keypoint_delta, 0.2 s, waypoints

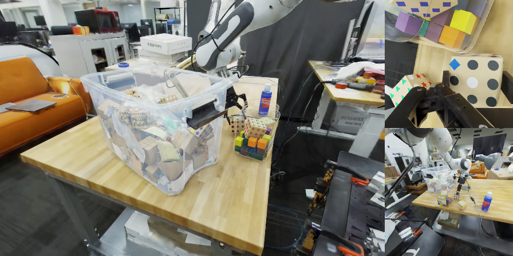R 188 368 712, 38 83 -40, -87 47 15, 63. Camera 433, -1 49 87, 100 2 0

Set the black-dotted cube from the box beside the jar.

R503500498465520507533482494
